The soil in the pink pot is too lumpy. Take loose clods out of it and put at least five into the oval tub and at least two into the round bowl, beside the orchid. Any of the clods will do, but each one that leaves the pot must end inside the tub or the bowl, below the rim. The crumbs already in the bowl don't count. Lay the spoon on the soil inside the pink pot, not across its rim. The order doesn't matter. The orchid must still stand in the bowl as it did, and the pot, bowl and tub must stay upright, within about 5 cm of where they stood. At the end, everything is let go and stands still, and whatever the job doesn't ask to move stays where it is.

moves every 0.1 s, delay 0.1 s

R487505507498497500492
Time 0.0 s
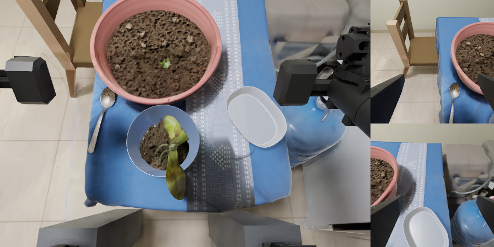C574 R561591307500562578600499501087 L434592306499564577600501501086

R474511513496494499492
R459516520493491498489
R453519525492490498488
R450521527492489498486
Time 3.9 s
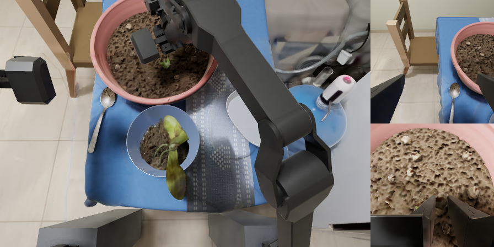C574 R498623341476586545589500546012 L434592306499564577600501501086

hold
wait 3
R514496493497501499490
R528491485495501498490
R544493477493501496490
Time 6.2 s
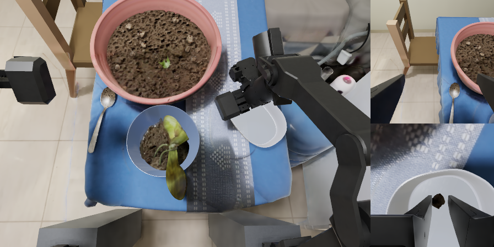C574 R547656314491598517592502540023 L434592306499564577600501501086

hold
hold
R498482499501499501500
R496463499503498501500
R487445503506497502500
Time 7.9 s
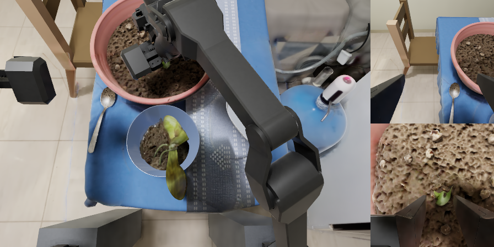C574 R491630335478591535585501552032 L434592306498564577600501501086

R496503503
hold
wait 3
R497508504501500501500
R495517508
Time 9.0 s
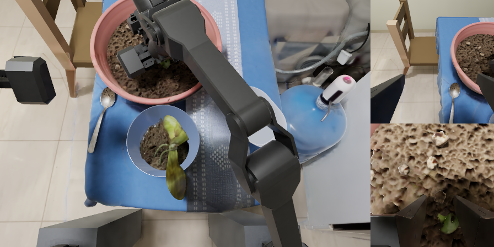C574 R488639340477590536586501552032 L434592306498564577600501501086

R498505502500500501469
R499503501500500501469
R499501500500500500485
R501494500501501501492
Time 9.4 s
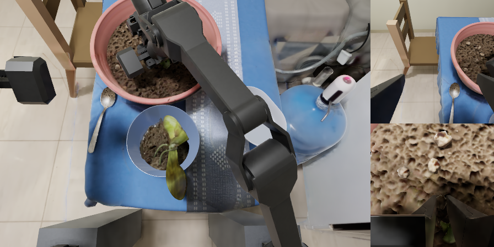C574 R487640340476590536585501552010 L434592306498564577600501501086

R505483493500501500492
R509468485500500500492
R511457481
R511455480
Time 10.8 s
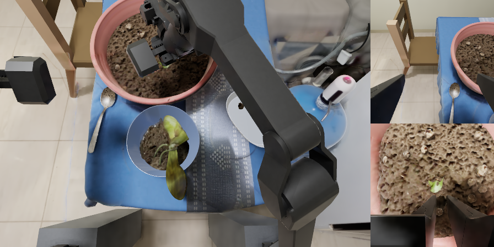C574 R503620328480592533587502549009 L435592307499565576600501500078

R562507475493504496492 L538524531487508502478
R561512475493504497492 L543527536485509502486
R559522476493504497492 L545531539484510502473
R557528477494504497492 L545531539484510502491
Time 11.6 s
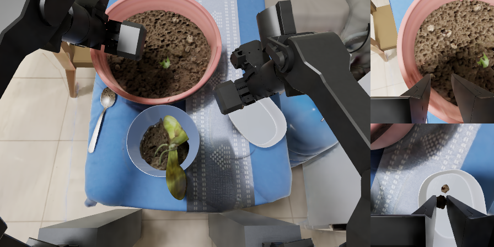C574 R546641310491598518592501538009 L469618336510591540597501474032

R513545496 L525534526494504501500
R506535499 L516528519
R502519501501500500514 L507514509
R500510500500500500512 L501504503
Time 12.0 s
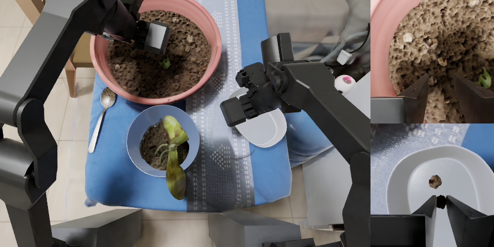C574 R550655309492598517593501537010 L476630344510593535596501470029

R500503500500500500511
hold
hold
hold
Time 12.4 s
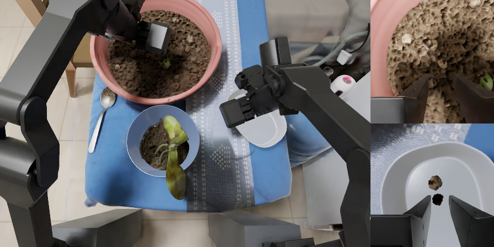C574 R550656309492598517593501537021 L476630343510593535596501470029

hold
L503509504
L506520509501500500500
L506524510
L505523509
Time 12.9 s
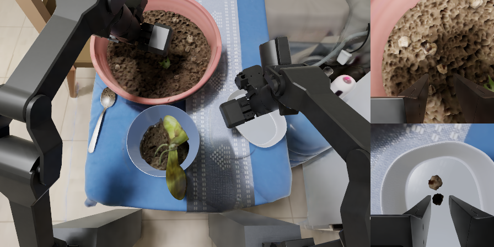C574 R550656309492598517593501537021 L478636346510593536595501470029

L503515507
L502511505
L501506503500500500471
L500503501500500500471
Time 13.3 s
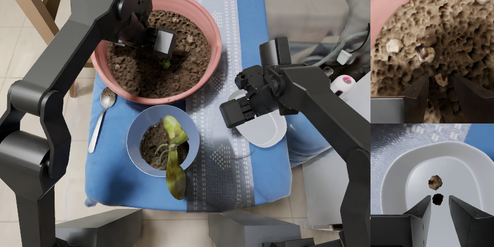C574 R550656309492598517593501537021 L479640348510593536595501470015

L500501500500500500486
L500501500500500500490
L498485493500500500490
L496469487500500500490
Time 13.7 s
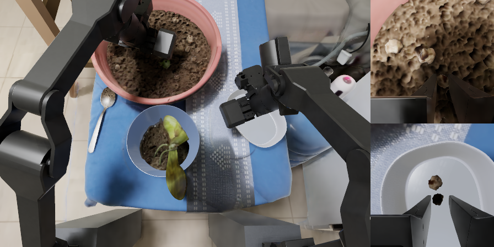C574 R550656309492598517593501537021 L478639347510593536595501470011

L494459484
L494457483
L496475489
L499491496
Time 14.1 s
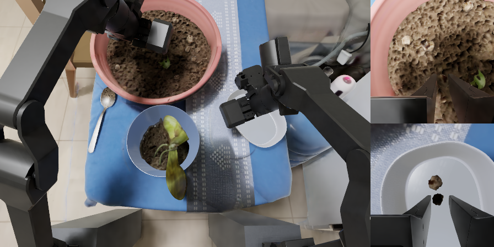C574 R550656309492598517593501537021 L477623341511593536595501470011

hold
hold
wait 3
L500500485498493500490
L501501469497487500490
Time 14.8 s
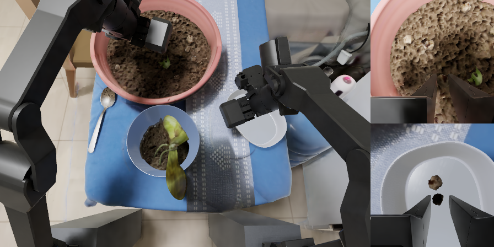C574 R550656309492598517593501537021 L476624340509593536596501473011

L500500454495481499490
L497498447495477499490
R499483501501503501500 L496498444494475499490
R498467501501506501500 L496499444494475500490
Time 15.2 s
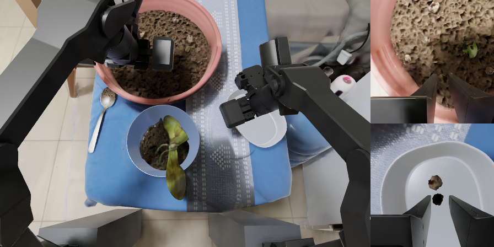C574 R549652310492598518593501536021 L476623317497595530600501507011

R494450508503509501500 L502505444494475499490
R490444513503511501500 L506508444495475499490
R483443519503512501500 L512518448494476499490
R478446522503512501500 L516525453494476499490
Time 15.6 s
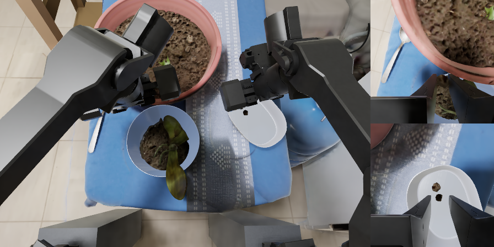C574 R545633315494597522597501523021 L479625297489597522593502536011

R469454523503512501505 L516537463494476500490
R462460523503512501505 L515543472495476500490
R452476521503512501507 L510545484497484500490
R446488521503512501500 L506544492498493500490
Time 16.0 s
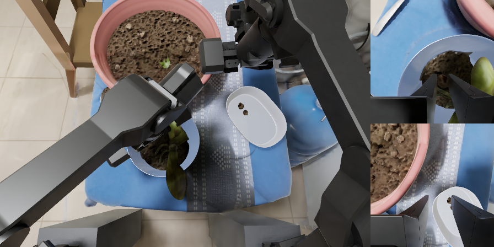C574 R531617324497596527600501507027 L484641285483598512577506563011

R451510521502510501500 L501534498
R459525522501507501500 L500526500
R475530519500503500500 L500515501500500499514
R485527515 L500508501500500500512
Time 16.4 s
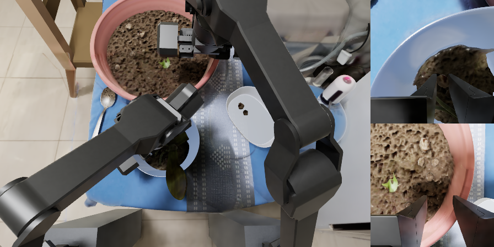C574 R513626332500596528600501497030 L485653285483598511577506563011

R495513508 L500503501500500500511
R499505503 L500501501
hold
hold
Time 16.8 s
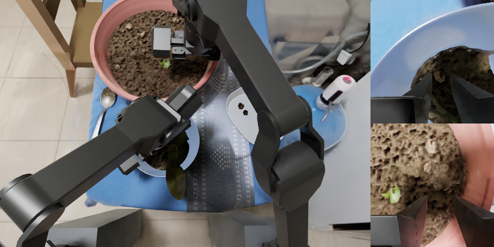C574 R512629334500596529600500497030 L484653285483598511577506564021

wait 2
R500509504501501500500
R500518508
R500522509
R500520508
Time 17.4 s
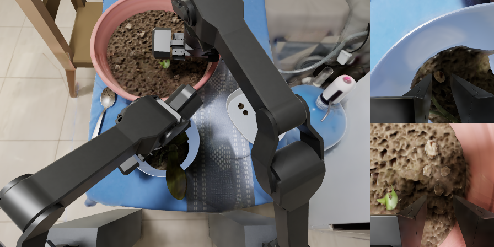C574 R513635337501595530600500496030 L484653285483598511577506564021

R500514505
R499510503
R500506502500500501471
R500503501500500501471
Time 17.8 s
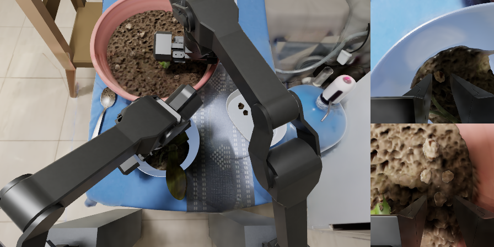C574 R513639338501595530600501496014 L484653285483598511577506564021

R501502500500500500486
R501501500500500499492
R500484494501500500492
R500469488502500500492
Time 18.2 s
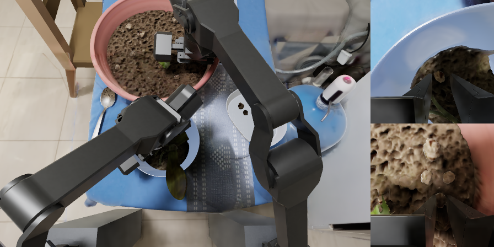C574 R513638338500595530600501496010 L484653285483598511577506564021

R501459486
R500458485503500500492
R500475491
R500491497
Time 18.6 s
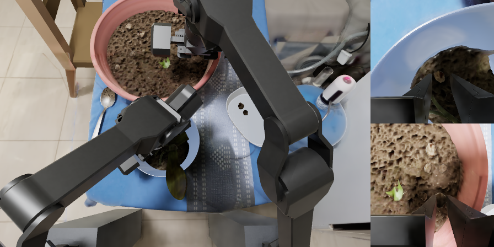C574 R512623333500594534600501497010 L484653285483598511577506564021

hold
hold
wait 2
R515498492498497499492 L500486500501506500500
R530495484497493499492 L500472500502512500500
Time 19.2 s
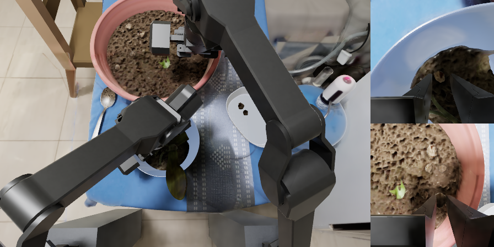C574 R514623332500595532600501497010 L485652285484598512578505562021

R547503480497489499492 L497458505503518500500
R554513480497486499492 L493453509503521500500
R554527479496486499492 L486454519503523500500
R550533477495486499492 L481459526503523500500
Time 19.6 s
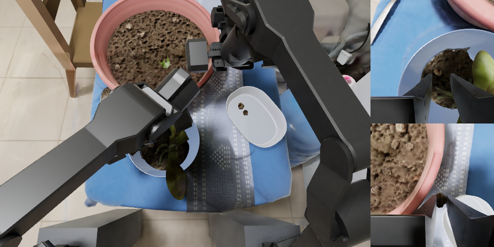C574 R535627323496596527599500514010 L482634289489598519592503538021

R541540473495486499492 L478469535503522501500
R536543469496486498492 L478476541503522501500
R527545467497488499492 L482486547503523501506
R521544468497491499492 L486492550503523500506
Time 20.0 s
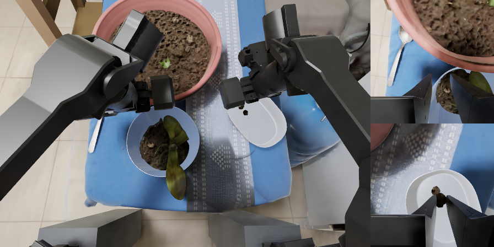C574 R550644311492598519595501532010 L473624305496597525600502508024

R512536477498495500492 L492500551502523500506
R507528486 L496503552502523500500
R503516495501500500514 L499508551502518500500
R501508499501500500512 L501511550502513500500
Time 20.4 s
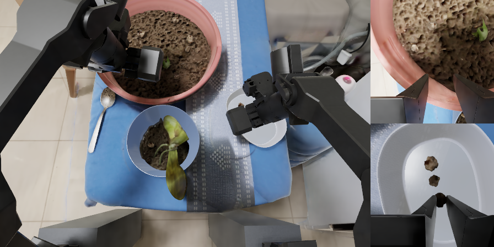C574 R553656304491598518593502536017 L471626328506596527597501476029

R500503501500500500511 L500513539501505500500
L498513530
L499508515
L499503505
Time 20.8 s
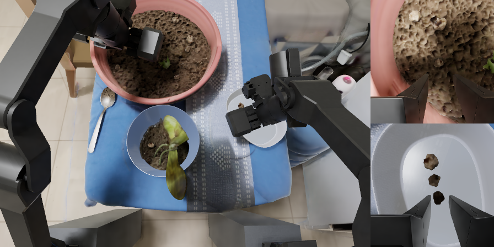C574 R553656304491598518593502536021 L471630338507596527596501474029

hold
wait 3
L501511503
L502521505500501501500
L503525506
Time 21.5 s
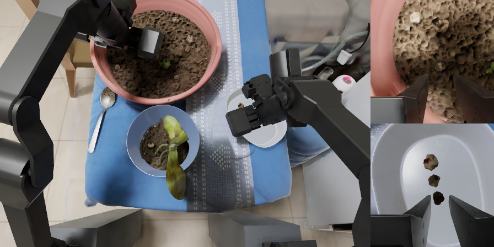C574 R553656304491598518593502536021 L471635339507596527596501473029

L502523506
L501516504
L501510503
L500505502500500500471
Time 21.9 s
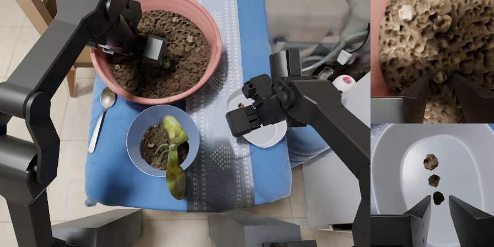C574 R553656304491598518593502536021 L472640341507596527596501472029

L500504501499500500471
L499503500499500500485
L500502500500500500491
L498487495500500500491
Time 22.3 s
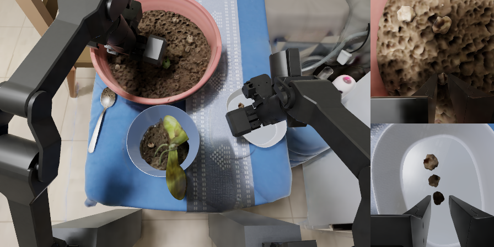C574 R553656304491598518593502536021 L472641341507596527596501472010

L496470490500500500491
L496459488
L496456487502500500491
L498474492
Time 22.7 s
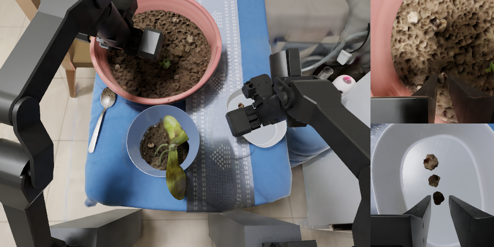C574 R553656304491598518593502536021 L471627337507596527596501472010

L499492498
hold
hold
hold
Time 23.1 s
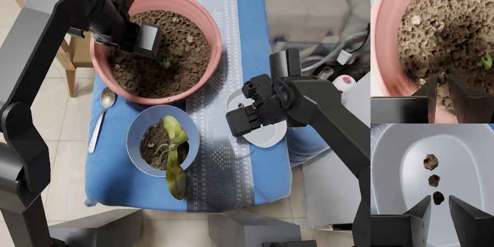C574 R553656304491598518593502536021 L471624337507596528596501472010

hold
L503493490499494500491
L505483480499488499491
L511484463498482499491
L514490452498479498491
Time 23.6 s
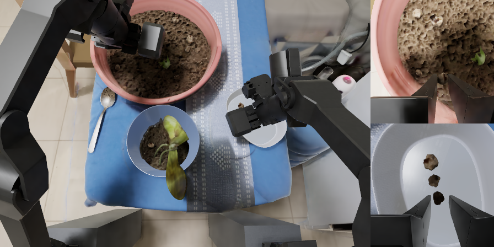C574 R553656304491598518593502536021 L474619326502596528599501489010

R498484504501499500500 L516501446497477499491
R496468508 L515506446498477498491
R490455522503498501500 L514514448498477499491
R484453531502498501500 L515520450498478499491
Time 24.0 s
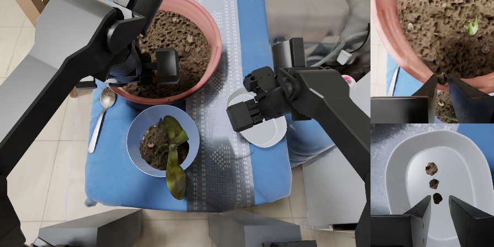C574 R552646308491598519593502537021 L480621307495597525599500517010

R477454538502498501500 L512530454497478499491
R472458538502498501500 L511535458498477498491
R463463532502498501506 L508542469498478498491
R456466527502498501506 L506545477498479499491
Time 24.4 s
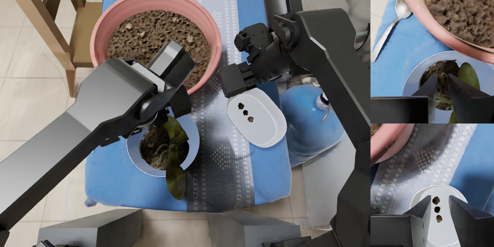C574 R538628325488597522591502541025 L484636289488597520587501550010

R447474518502498501506 L502542488499488500491
R442480511502498501500 L500539494500496500491
R442496504 L500530499
R444506501501499501500 L499522500
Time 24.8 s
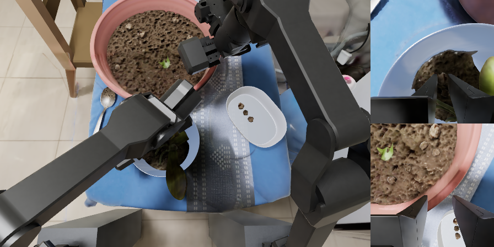C574 R518622329487596524590502543029 L485649287486597519583501556010

R462518502 L500512501500500500514
R478523505 L500507501500500500512
R493515504 L500503501500500500511
R498505501 L500502500
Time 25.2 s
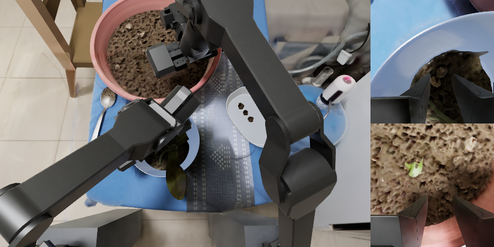C574 R507630330487596524590502543029 L484653287486597519583501556019

hold
hold
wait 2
R499509503
R497519506
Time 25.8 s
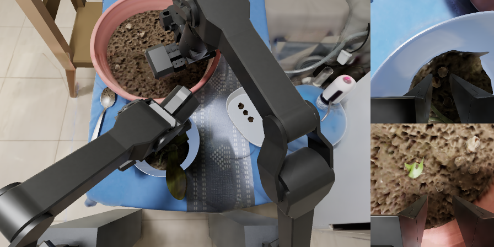C574 R507630330487596524590502543029 L484653287486597519583501556020

R497522507
R497522506
R498515504
R499510502
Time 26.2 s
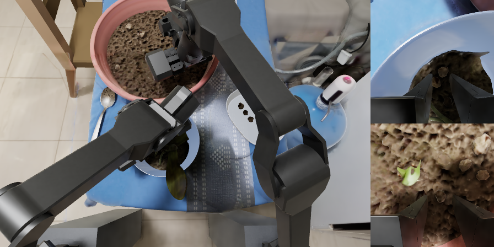C574 R506639333487596524590502543029 L484653287486597519583501556020

R499506501499500499471
R499503501499500500471
R500502500499500500486
R500500500500500500493
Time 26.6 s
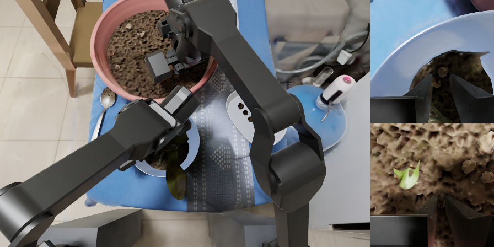C574 R506640333487596523590501543008 L484653287486597519583501556020

R502485495501500500493
R505469490501500500493
R506458488
R506457488
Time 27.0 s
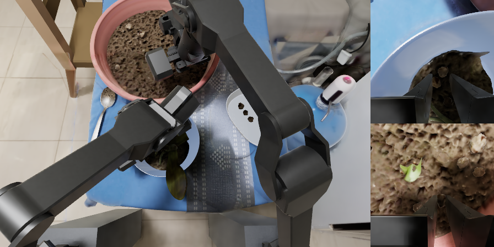C574 R507627330487596524590501543008 L484653287486597519583501556020

R504475493
R502492497
hold
R500502500
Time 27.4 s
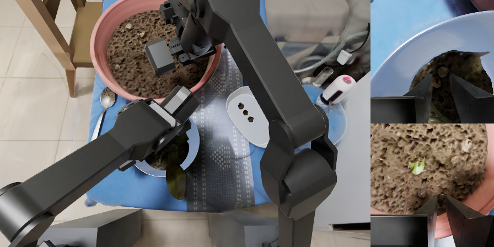C574 R508623328487596524590501543008 L484653287486597519583501556020

hold
hold
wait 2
L499484498
L499468496
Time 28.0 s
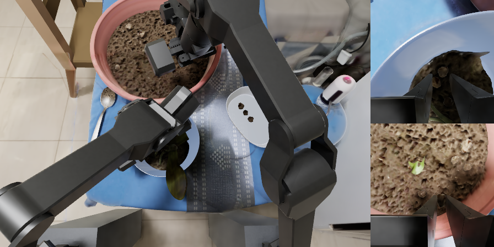C574 R508623329487596524590501543008 L484649287486597519583501556020

L494455497502508499500
L489452498504516499500
R513497492 L475461502505521500500
R525494485499501500493 L464471505505522500500
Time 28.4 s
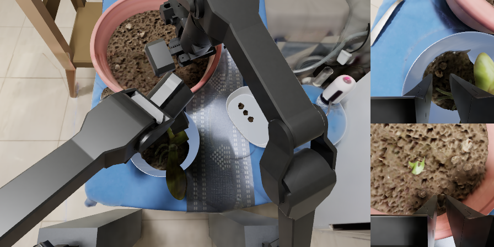C574 R511623326488596524590501543008 L477633287492596525593498537020

R539500477499502500493 L455491509504522500500
R545506473498503499493 L454505511505523500500
R547517472498503499493 L456519513505523500500
R546523473498502499493 L459523514505523500500
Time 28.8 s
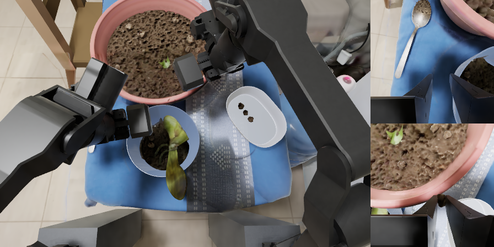C574 R527624317489597522592501539008 L461634291501595531599496509020

R544530475498502499493 L466528515504522501505
R542532476498502499493 L470530515504521500505
R540536477498502499493 L480527513503515500500
R539538478498502499493 L487523512502508500500
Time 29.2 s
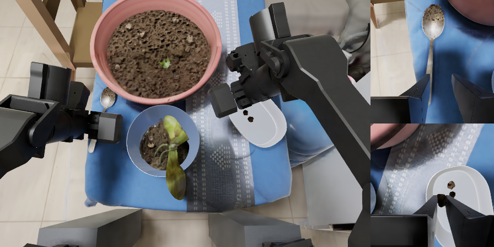C574 R544637307491598519593502537008 L449646296512594533598494481025

R534539480 L495513506501503500500
R529538483500501500493 L497504502
R520531490
R512524495
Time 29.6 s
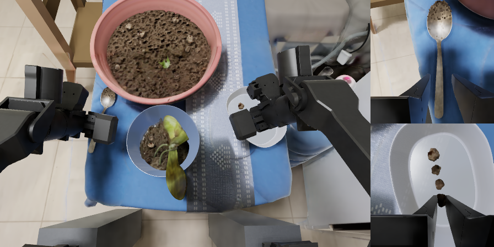C574 R556653299491598518594502535008 L447649297512593533598494479025

R504514499500500500514
R501508499500500500511
R500503500500500500510
hold
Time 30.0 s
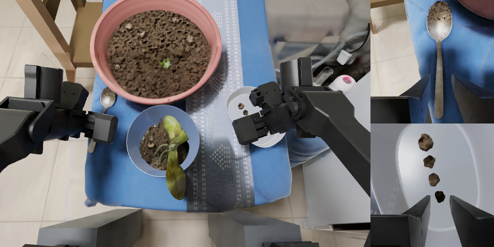C574 R557656299491598518594502535015 L447649297512593533598494479025

hold
hold
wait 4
R489488504500499500500
R477476507500498500500
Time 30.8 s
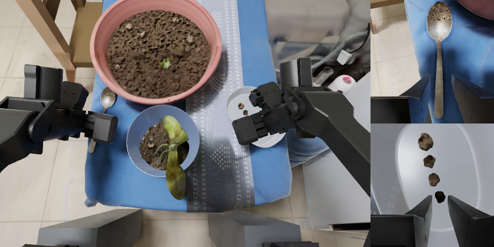C574 R555655299491598518593502536018 L447649297512593534598494479025

R465464512500497500500
R460459514500496500500
R456457515500496500500
R455459515500496500500
